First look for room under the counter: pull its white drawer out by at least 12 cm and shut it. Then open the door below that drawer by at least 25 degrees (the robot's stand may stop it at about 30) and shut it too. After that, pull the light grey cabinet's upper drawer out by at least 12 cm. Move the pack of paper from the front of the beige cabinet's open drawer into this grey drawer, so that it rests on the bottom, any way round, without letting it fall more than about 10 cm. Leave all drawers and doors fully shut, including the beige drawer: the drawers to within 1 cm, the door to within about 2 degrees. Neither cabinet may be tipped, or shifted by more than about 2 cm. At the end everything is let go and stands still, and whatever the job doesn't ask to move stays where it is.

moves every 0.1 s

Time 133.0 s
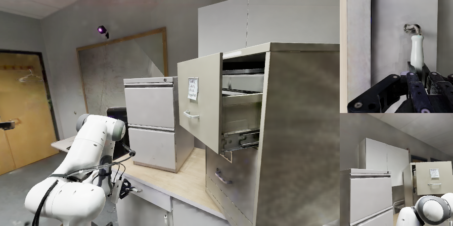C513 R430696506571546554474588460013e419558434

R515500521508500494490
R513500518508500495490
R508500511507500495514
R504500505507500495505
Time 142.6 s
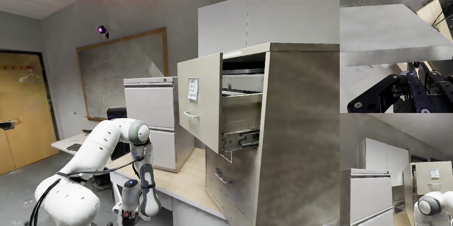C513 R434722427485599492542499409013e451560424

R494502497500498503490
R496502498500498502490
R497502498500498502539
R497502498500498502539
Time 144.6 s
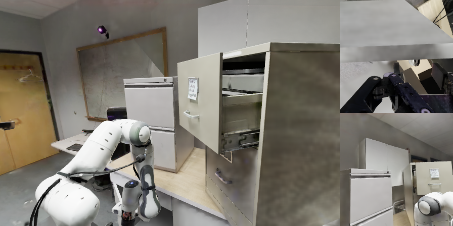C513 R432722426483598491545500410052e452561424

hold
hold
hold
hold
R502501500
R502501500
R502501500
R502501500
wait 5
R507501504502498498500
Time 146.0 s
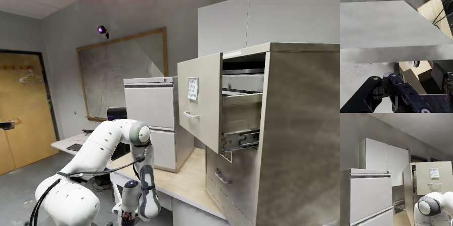C513 R433722426484598491544499410052e452561425

R515503508503497495500
R528504515506493491500
R537505521508490489500
R549507530510485485500
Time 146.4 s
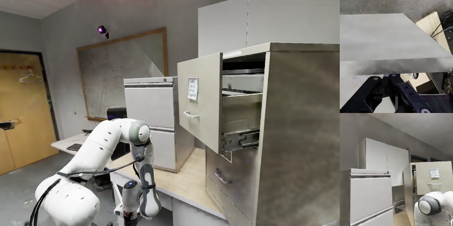C513 R440724430494600495548499412052e452560424

R559508538513483482500
R563510545514483481500
R563512548515484482500
R561513551515486483500e533512483
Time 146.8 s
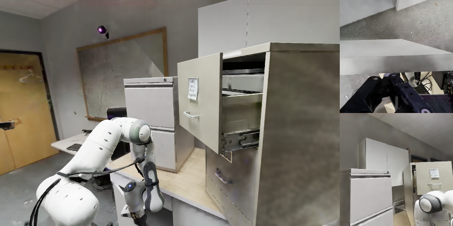C513 R459726443516598510560499420052e453559422

R560515552515489483500e537518483
R555517551515492484500
R550521550514494485500
R541523547513495486500
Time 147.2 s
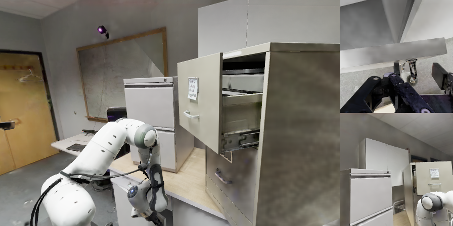C513 R478726458535590527565498424052e460561418

R533525546512495487500e523537501
R523523539510496489500e520534501
R517521531508496491500
R512517522507496492500
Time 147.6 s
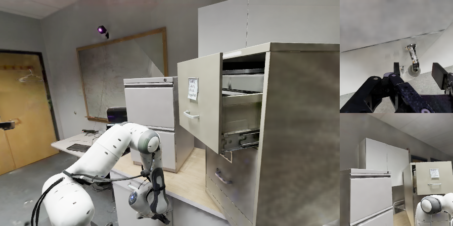C513 R486729468545581536566497425052e463566419

R509513518506496493500
R504512511504497496500
R500512507502498499500
R491501498
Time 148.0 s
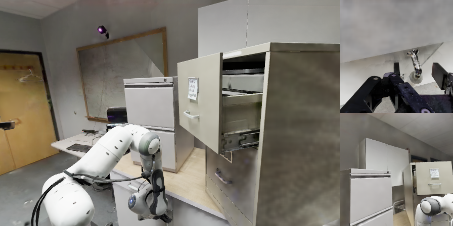C513 R489729472551576541567495426052e463568420

R483489490
R470473485501499502500
R461456481503500502500
R453439484506501503507
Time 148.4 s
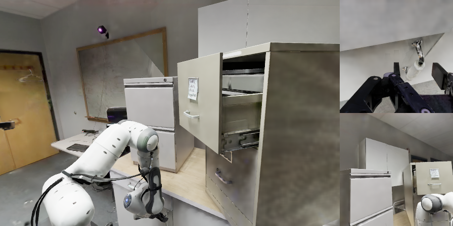C513 R482723469549576543568497427052e460562418

R448427488508502503507
R446420494511502503509
R447417499513502503500
R450416506515502503505
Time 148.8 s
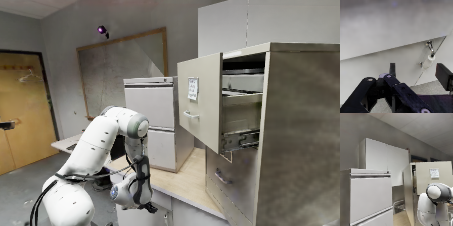C513 R468705470547573549568506427062e452546413

R454416511517501502500
R462415519520502502505
R468415525522502501500
R475415531523502502505
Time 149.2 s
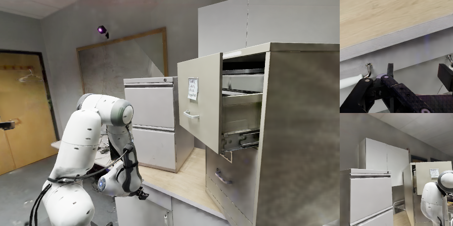C513 R454679478546562563567523429067e437529401

R479415535523502502500
R482415537524503503500
R483415538524503503500
R483415537524502504505
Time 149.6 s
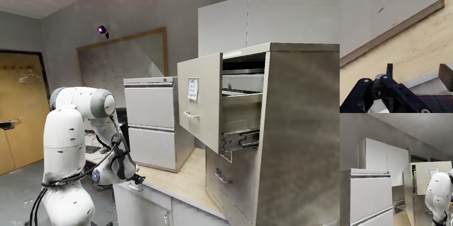C513 R449654490546546576565541436069e423521390

R484415536524502505505
R484414535524502506506
R485414535524501507500
R484413534524501508500
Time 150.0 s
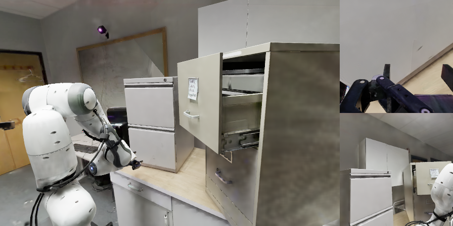C513 R445628501546527584562559447076e411517379

R484413533524500509500
R484413531523500510500
R484413529523499510500
R484414526522499511506
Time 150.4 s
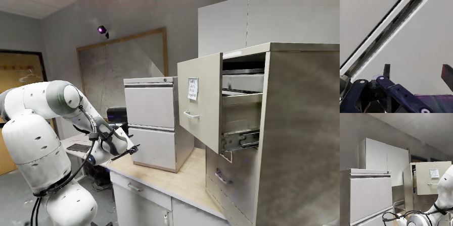C513 R441605509545510589558573462076e404516370

R485414524522498511506
R487414521521498512507
R488414520521497512500
R489414517521497513500
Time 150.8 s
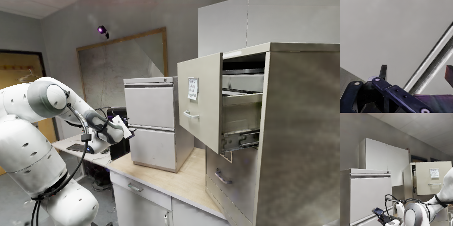C513 R436574515542490590550586486084e398517361

R489415516520496513500
R489415514520495513500
R490415514520495513500
R491415513519494514500
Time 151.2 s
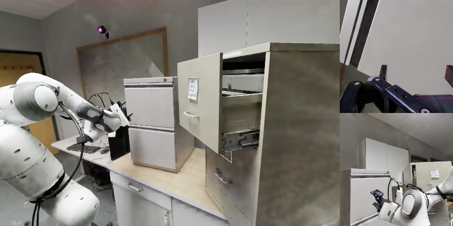C513 R432546517540473588540591510084e396517355

R492415513519494514500
R495416513518493513500
R496418515518493513500
R501429520515493512500
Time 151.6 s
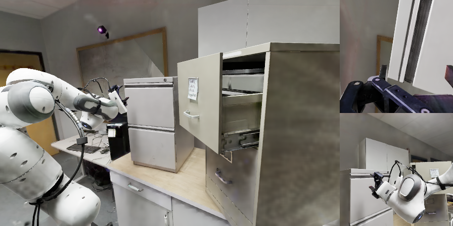C513 R429519518538459583528590532084e396518352

R505439526512493510500
R507464525507495507500
R507486525502497505500
R505502524498498503500
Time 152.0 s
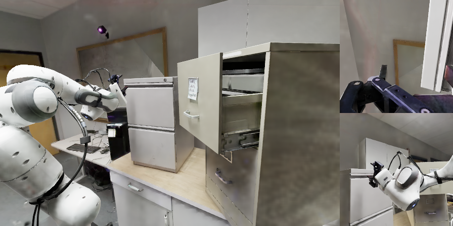C513 R429505519538452579521588543084e398517353

R504507521497498502500
R504507519497498501500
R504506517497499501500
R504505516
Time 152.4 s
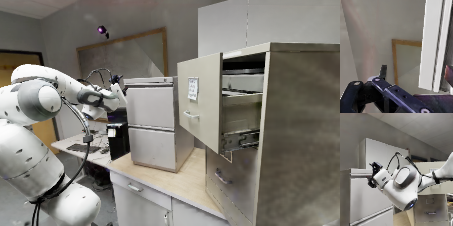C513 R430506522538454580519589542084e399517356

R503504512
R502502507
R500500503
hold
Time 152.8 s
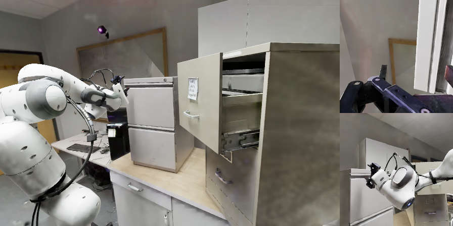C513 R431507525538455581518589541084e401516358

R499499497
R499499497
R500500497
R500500497
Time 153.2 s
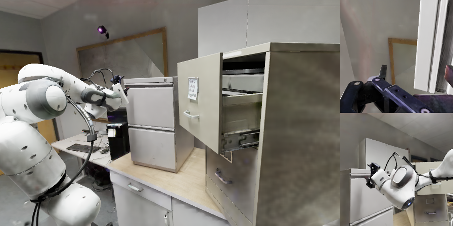C513 R430507525538455581519590540084e401516358

R500500497
R500500497
R500500497
R500500497
R499500497
R499501497
R499501498
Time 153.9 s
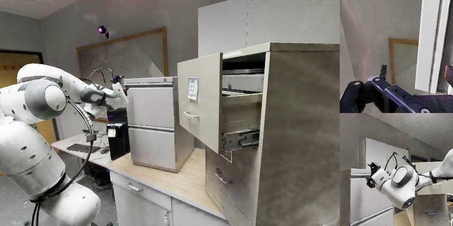C513 R430506525538455581519589540084e400516358

R500502498
R500502499
hold
hold
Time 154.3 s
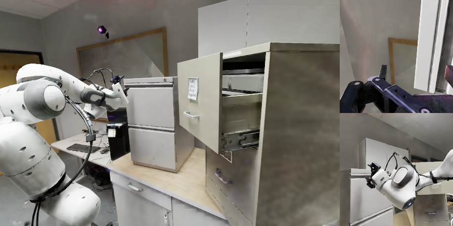C513 R430507524538455581520589540084e400516358

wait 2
R504497508
R507495515
R511493525
R513492534
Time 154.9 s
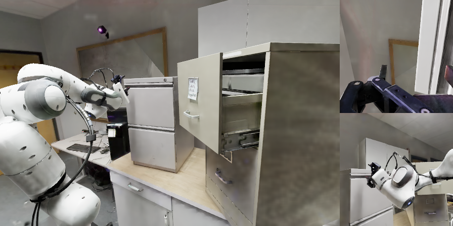C513 R432506525538455581520589540084e401516359

R513493538
R512495539
R510496535502499499500
R507495530504499498500
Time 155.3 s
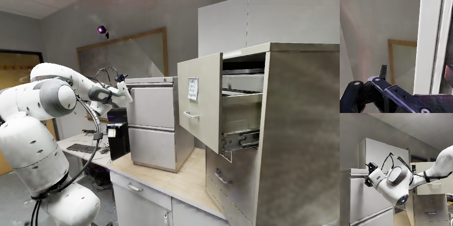C513 R435505531538455581519589541084e404516365

R505493523507499497500
R502491517509500497500
R500490512510499497500
R499490509511499497500
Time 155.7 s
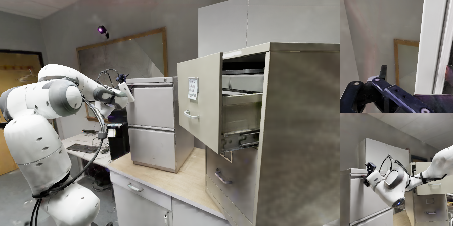C513 R436504534536449578523586546084e406516369

R499488506511499497500
R499485505511499497500
R498483504509499498500
R498481502508499499500
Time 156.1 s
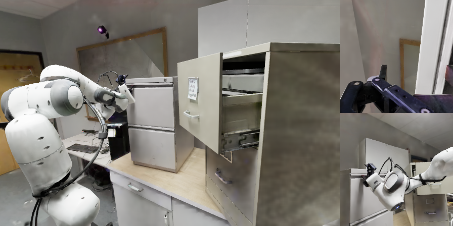C513 R435504534535444575526583549084e407516370

R497481500507499499500
R496481497507499499500
R495481493507499500500
R493482489506499500500
